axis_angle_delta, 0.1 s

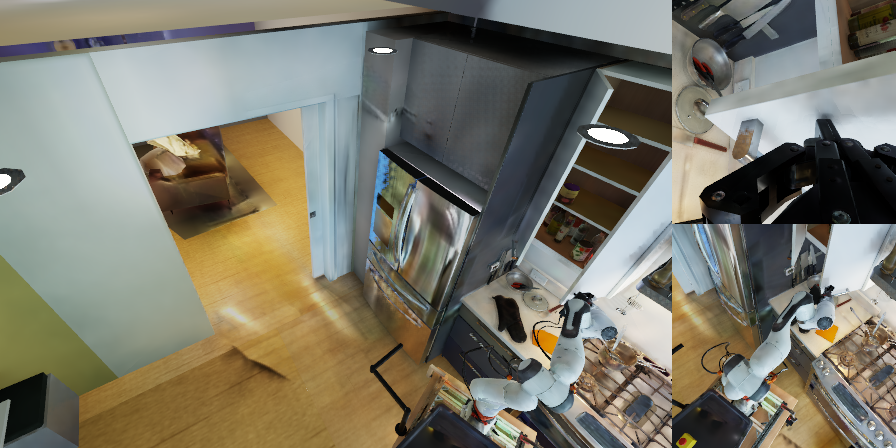R 620 -122 596, 84 38 -39, 48 -19 86, 0. Camera -1034 161 2027, 58 49 -65, 65 -76 0

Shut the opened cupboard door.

position: 5.0 4.3 1.0; rotation: -0.22 -0.21 -0.95 5.2; gripper: 0.0
